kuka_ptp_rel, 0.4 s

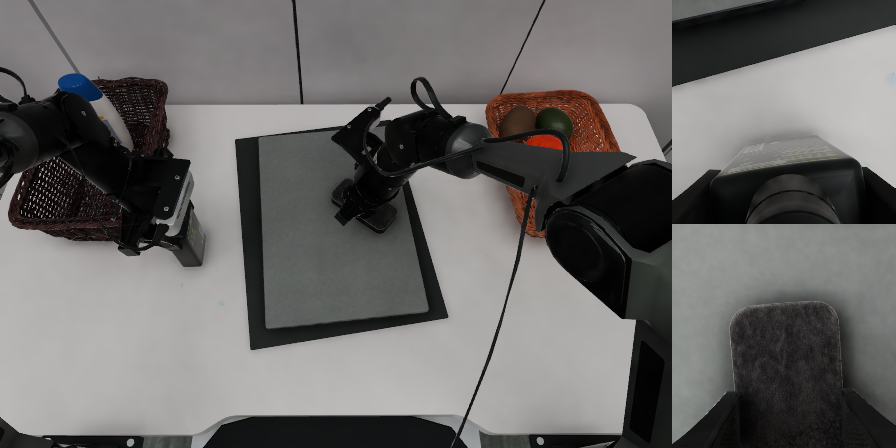R joints 30 124 -85 6 38 -20, 401 -44 49, 20 23 -95, 75 -66 0, 48. L joints -1 109 -67 -22 57 108, 333 234 88, -4 -31 -95, -100 9 1, 63. Camera -3 2 688, 49 0 -87, 0 -100 0

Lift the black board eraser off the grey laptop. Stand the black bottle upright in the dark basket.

R: PTP_REL {A1 0.15, A2 -2.41, A3 -1.57, A4 -0.49, A5 3.95, A6 0.76}
R: GRIP(5.8)
L: PTP_REL {A1 -0.63, A2 -0.83, A3 0.16, A4 0.62, A5 0.30, A6 -1.09}
L: GRIP(22.4)
